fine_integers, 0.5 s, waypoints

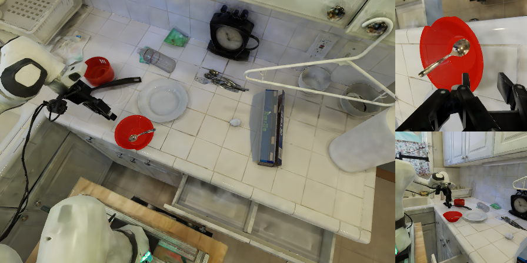R 364 269 85, -5 -61 -79, 5 79 -62, 40. Camera 166 -173 811, 35 15 -93, 40 -92 0
36427,26889,8468,-1016,-29438,10122,4002

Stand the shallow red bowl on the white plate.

35894,23695,4258,-913,-29581,10120,3961
